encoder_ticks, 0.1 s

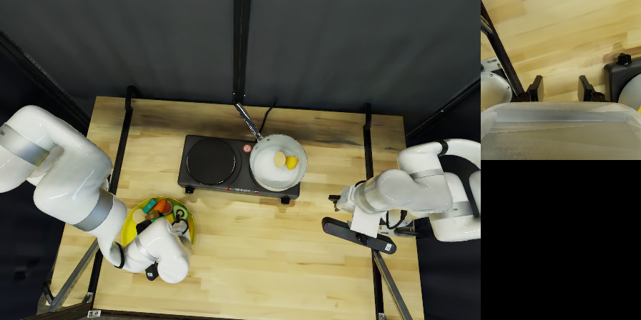R joints 11 -51 -21 1 71 -65, -45 -303 201, 0 0 -100, 26 96 0, 46. L joints -29 12 -47 22 54 -240, -117 191 34, 41 12 -90, -87 -23 -43, 32. Camera -204 3 1084, 31 1 -95, 7 -100 1
2169,1468,1814,2055,2861,1314,46,1720,2189,1519,2296,2663,-679,32

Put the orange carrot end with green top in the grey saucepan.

2169,1468,1814,2055,2861,1314,46,1713,2169,1509,2290,2687,-675,19
